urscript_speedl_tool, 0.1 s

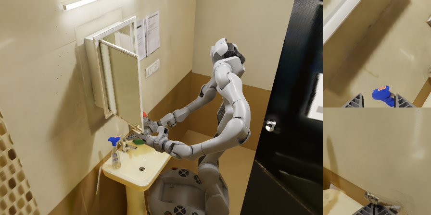R -240 1354 1577, -91 38 -17, -19 -1 98, 0. L -140 1104 1309, -68 29 67, 62 71 32, 35. Camera 1474, 0 56 83, 100 0 0

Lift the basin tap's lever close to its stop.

speedl(in_tool([-0.013, -0.002, -0.011, 0.00, 0.00, 0.00]), a=5) # right
rq_move(255) # right
speedl(in_tool([0.065, 0.084, 0.096, -0.09, -0.09, -0.32]), a=5) # left
rq_move(177) # left
